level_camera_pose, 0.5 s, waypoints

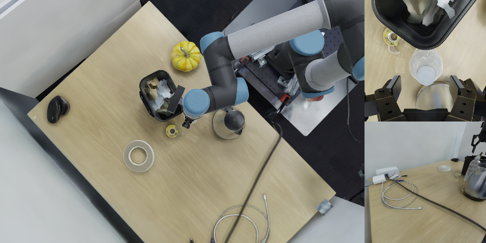R 38 1252 122, 0 100 0, 42 0 91, 60. Camera 1476, 0 100 7, 100 0 0
R510813280500600500542500591060

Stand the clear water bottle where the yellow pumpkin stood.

R510820281500600500542500591060
